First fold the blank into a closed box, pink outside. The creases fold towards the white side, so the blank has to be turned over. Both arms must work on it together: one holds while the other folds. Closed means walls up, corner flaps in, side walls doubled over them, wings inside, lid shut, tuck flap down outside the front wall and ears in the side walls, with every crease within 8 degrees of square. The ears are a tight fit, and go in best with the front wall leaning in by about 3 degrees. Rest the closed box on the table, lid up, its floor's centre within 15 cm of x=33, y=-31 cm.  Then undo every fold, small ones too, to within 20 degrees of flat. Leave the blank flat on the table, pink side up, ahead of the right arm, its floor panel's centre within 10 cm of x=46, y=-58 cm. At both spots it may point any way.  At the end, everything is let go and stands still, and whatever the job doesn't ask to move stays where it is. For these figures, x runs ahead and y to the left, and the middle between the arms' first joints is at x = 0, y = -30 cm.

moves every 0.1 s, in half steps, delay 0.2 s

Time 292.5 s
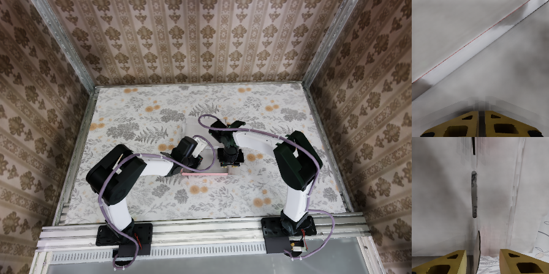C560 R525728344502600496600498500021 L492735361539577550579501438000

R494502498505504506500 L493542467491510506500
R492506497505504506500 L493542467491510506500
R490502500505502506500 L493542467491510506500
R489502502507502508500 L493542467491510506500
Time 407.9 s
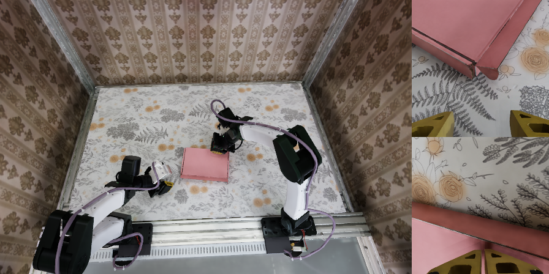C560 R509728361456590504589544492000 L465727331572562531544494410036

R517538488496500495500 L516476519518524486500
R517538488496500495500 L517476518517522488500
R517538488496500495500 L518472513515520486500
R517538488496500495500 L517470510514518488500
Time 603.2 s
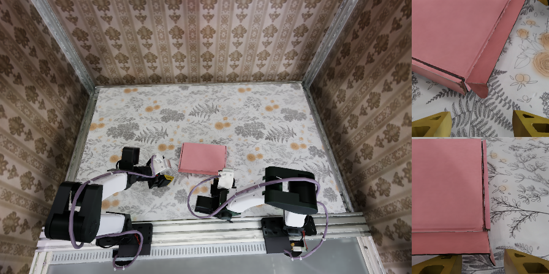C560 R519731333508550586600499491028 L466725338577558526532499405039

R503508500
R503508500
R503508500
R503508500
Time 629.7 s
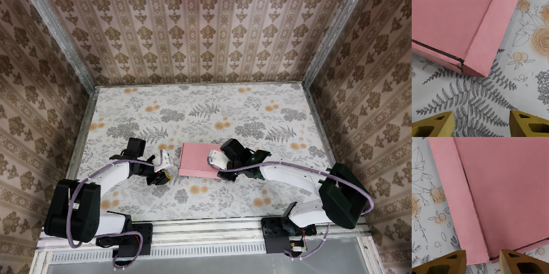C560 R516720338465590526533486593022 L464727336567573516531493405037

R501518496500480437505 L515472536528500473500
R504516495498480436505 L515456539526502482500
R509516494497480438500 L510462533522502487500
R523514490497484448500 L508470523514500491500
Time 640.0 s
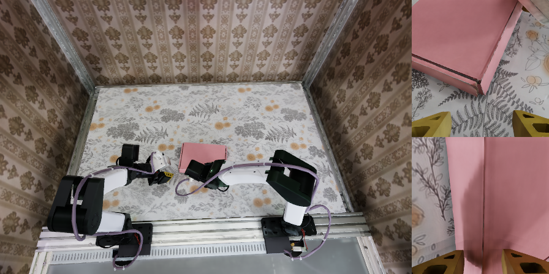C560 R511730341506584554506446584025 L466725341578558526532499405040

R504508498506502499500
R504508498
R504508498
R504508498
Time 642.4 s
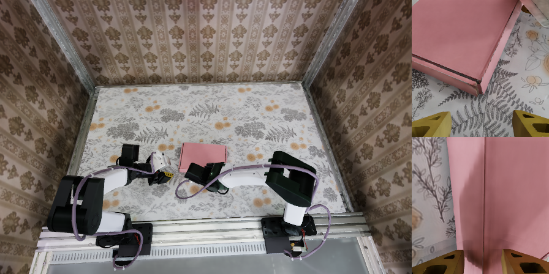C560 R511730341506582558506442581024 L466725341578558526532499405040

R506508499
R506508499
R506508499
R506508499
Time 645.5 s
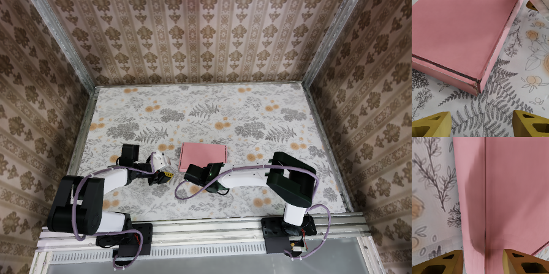C560 R513729340509583555513444582026 L466725341578558526532499405040

R495450504487542543505
R493450502487542543500
R493450502487542543500
R493450502486542545500
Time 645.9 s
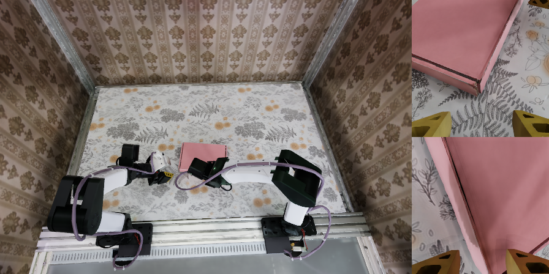C560 R515729339507588547537454581031 L466725341578558526532499405040

R496452502485544544500
R500456500485542544500
R501460498484542541500
R504462495484542541505
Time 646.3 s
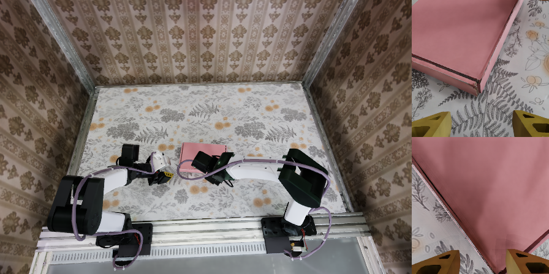C560 R515727339501592539560468573031 L466725341578558526532499405040

R504464495484542541505
R504464495484540541500
R502464497484540541500
R497462498486540542500
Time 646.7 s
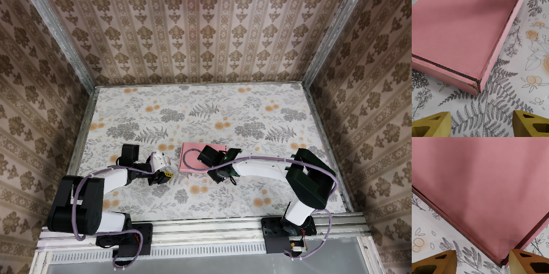C560 R518727338496595531578484561035 L466725341578558526532499405040

R493462500487542543500
R490460503489542544500
R488460506491542546500
R488458509491540546506
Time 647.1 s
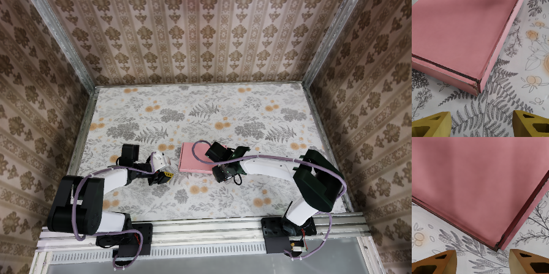C560 R520728336489597523590500543035 L466725341578558526532499405040

R487458508491540546506
R486456509489540547500
R486456509491540548500
R486456509492540547500
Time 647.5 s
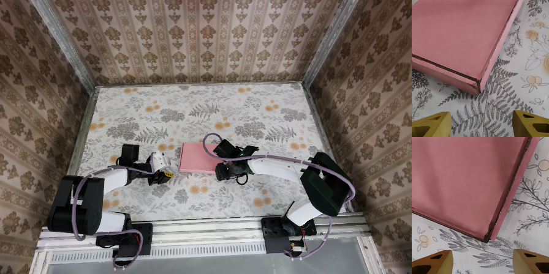C560 R522728335480596519596516522041 L466725341578558526532499405040

R484456511492540547500
R483456512492540547500
R482454514492540547500
R482454514492540547505
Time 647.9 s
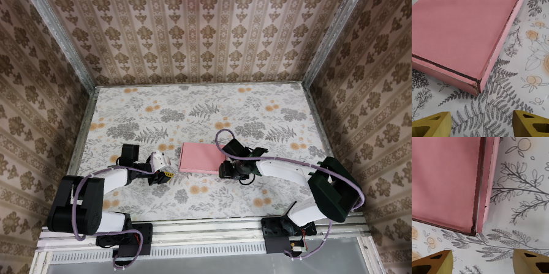C560 R523728334470594517595531498041 L466725341578558526532499405040

R482452514494540548505
R484452515495540546500
R485452516495538546500
R481460518504526548500
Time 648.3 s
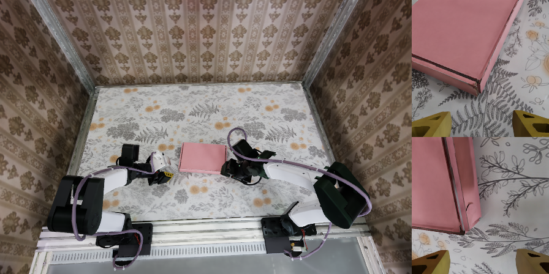C560 R525728333460590518586543475045 L466725341578558526532499405040

R480468517512514547500
R477472518519504544500
R469460524521500536500
R466452532525498537500
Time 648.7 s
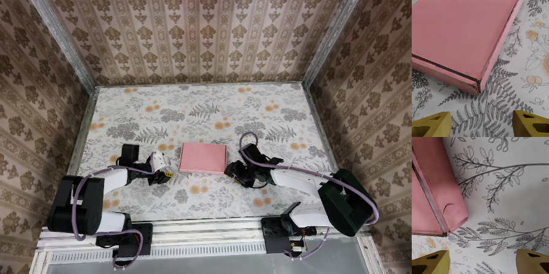C560 R527731331451585520576553462045 L466725341578558526532499405040

R467452530526498535500
R476464525525498534500
R478466523525498534500
R480468520521496528500
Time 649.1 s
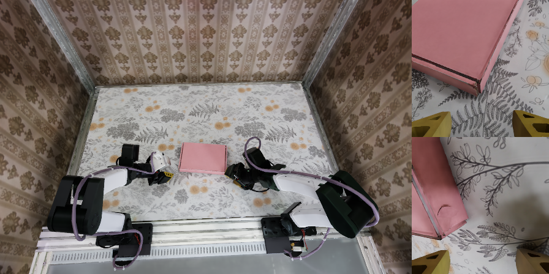C560 R525731332442578525569563464045 L466725341578558526532499405040

R484470518517496520500
R486472515512496514500
R488472513512498511500
R488472513510498510500
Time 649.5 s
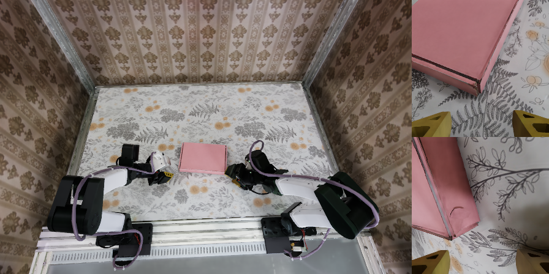C560 R524731333436571528564570467045 L466725341577558526532499405040

R488472513510498510500
R489474512508498509500
R490474513510498507500
R492476511508498506500
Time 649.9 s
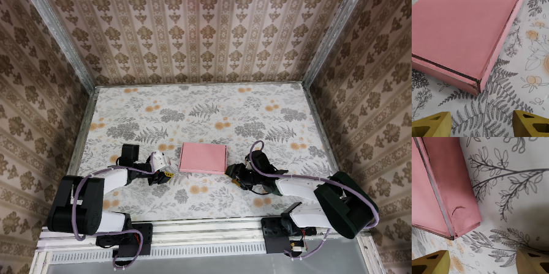C560 R524730333435570529563571468045 L466725341577558526532499405040

R493480510506498505500
R494488508505498504500
R495492506
R496494505
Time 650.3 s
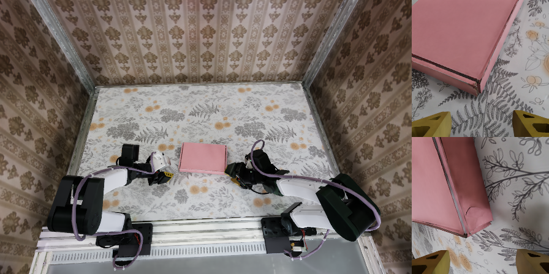C560 R523728334433568530561573470045 L466725341577558526532499405040

R496496505
R498496503
R498496503
R499496504
R498498503
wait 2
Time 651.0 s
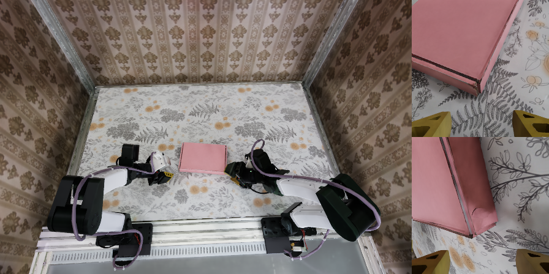C560 R523728334433567530561574471045 L466725341577558526532499405040

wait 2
L509498502488492503500
L516494505475486506500
L522490507466478509500
L524486511462474511500
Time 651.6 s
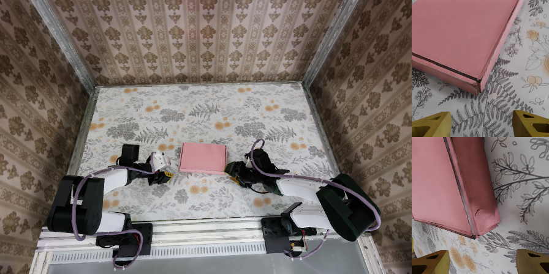C560 R523727335432567531561574471045 L466726341576559525534496406040

L520488510459470511495
L518488509456468512495
L517490508455466513491
L519492504452466514494
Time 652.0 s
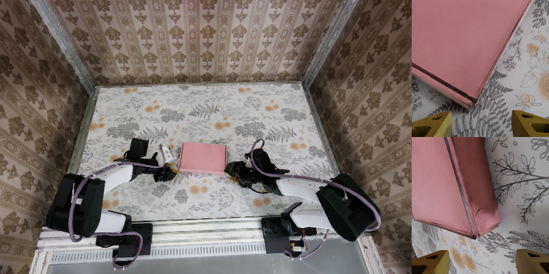C560 R523727335432567531560574471045 L471723342571567521543482412036

L519498502451466515491
L516504499448466516494
L514506498448468516490
L514504498451468515493
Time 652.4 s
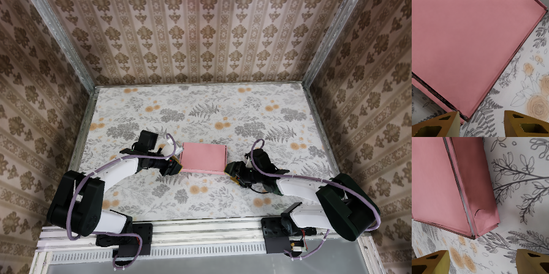C560 R523727335432567530561574471045 L476720344566574516555468423024

R498500503 L517504498451468515491
R496502509502500501500 L518502496451470515494
R492502514 L525510497454466518493
R489500514504500505500 L532516497459464521500
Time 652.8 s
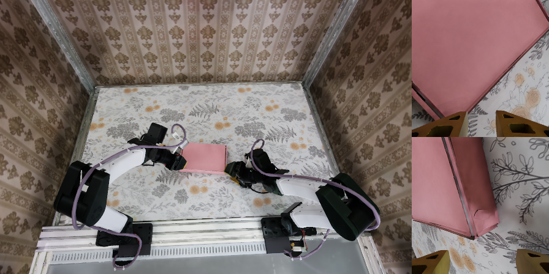C560 R523728335433567530561574471045 L479719345561579508565457437014

R488498516505500506500 L538522496462462521491
R487496518504500508500 L539524502463460522494
R490496513502500507500 L537524508465456523500
R494494508 L538522509466456525500
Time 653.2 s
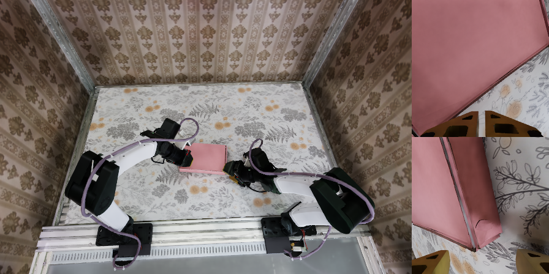C560 R521729337432566531560575472045 L487720345553585500577452458000

R496492505 L538522506466456525500
R499494504 L538522506466458525500
R500496503 L524532501476468519500
R500496503 L515540496484478515500
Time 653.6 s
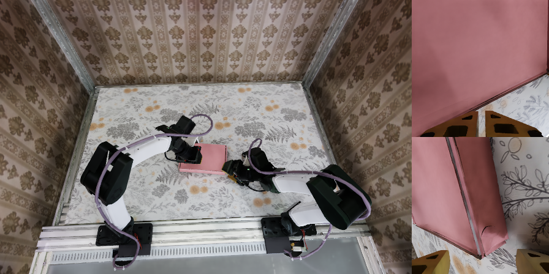C560 R520729337431565531559576473045 L496721347546589496586454480000

L500536493490486513500
L495528496494490511500
L492526497498494509500
L490528497500496507500
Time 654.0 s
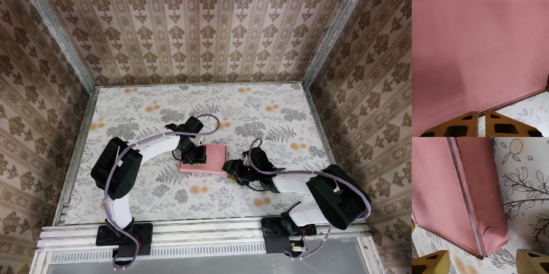C560 R520729338430565531559576473045 L498724347543590494589456490000

L489534494500498507500
L486540492500498507500
L485540494500498507500
L486540495501498506500
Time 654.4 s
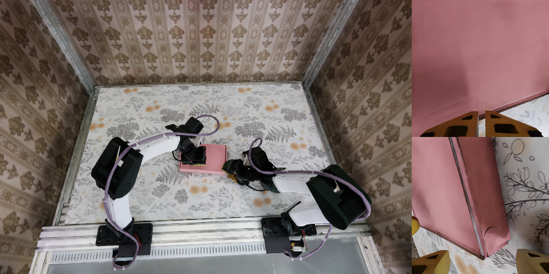C560 R520728338430564531558576473045 L498725346543590494590457490000

L488534499
L488534499
L486534499
L487532498
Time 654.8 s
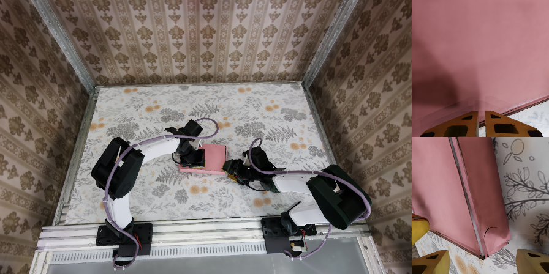C560 R520728338430564531558576473045 L497728345543590494590457491000

L487530498
L488530496
L488530496501498506500
L488530496501498506500
L488530496501498506500
L487530498500498507500
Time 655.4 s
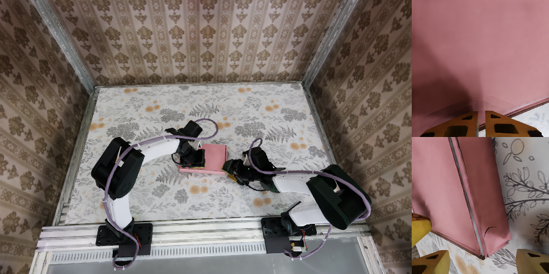C560 R520728338430564531558576472045 L497729345543590494590457490000

L487530498500498507500
L487530498500498507500
L488530496500498507500
L490530497500498507500
R497500500 L485534494500498507500
R493500502 L479540492500498507500
R490500503 L477544488500498507500
R488502503 L473550482498498506500
R489506502 L470554480497498508500
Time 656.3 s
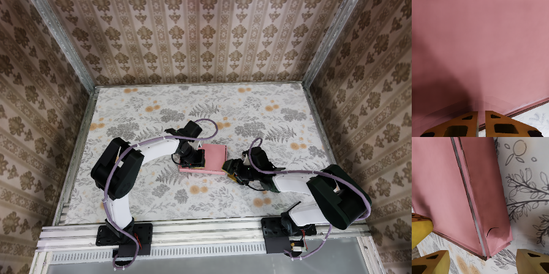C560 R520728338430564532558577472045 L497729345544590495589456490000

R489510502 L467558477494498511500
R487510500 L463562472495500514500
R489508502 L459566471494500518500
R490508503 L457568470494500518500
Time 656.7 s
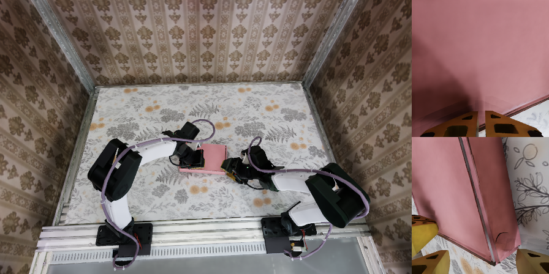C560 R519728339430564531557577472045 L497729345548587496587452490000

R494508501 L454572468492500521500
R494506501 L452576464490500523500
R494504501 L451578463489500524500
R494504501 L451578463489500524500
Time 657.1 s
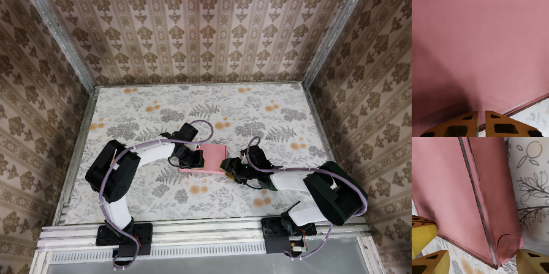C560 R518728339429564531557577471045 L497729345551586498586449489000

R494504501 L452578464488500526500
R496502502 L452578464488500526500
L451578463487500528500
R496498502 L451578463487500528500
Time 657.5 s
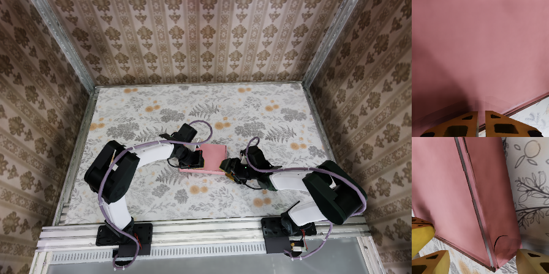C560 R518729339431565531558576471045 L497729345552586499585449489000

R496498502 L451578463487500528500
R496496502 L451578463487500528500
R496496502 L451578463487500528500
R499496502 L451578463487500528500
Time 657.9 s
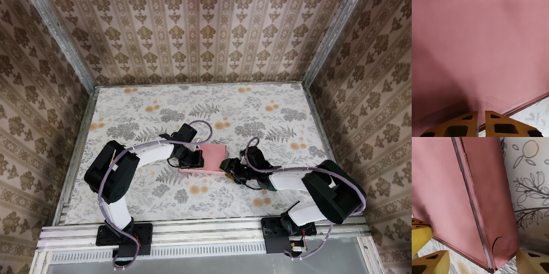C560 R518729339431565532559576471045 L497729345552586499585448489000

R497496500 L451578463487500528500
R493490502 L451578463487500528500
R489486504 L452578464487500528500
R486480505 L451578463487500528500
R481476506 L451578463487500528500
R477470508 L451578463487500528500
R474464508504496505500 L451578463487500528500
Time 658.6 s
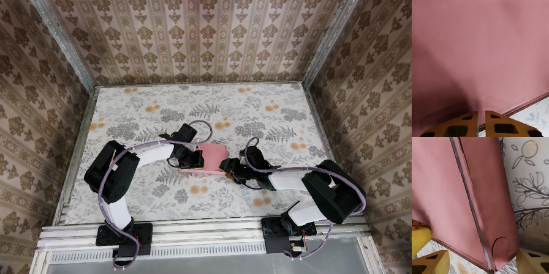C560 R518729339433567531560574470046 L497729345552585499585448489000

R475466503505496506500 L451578463487500528500
R474466498507494508500 L451578463487500528500
R475468493507494510500 L451578463487500528500
R476468489506494512500 L451578463487500528500
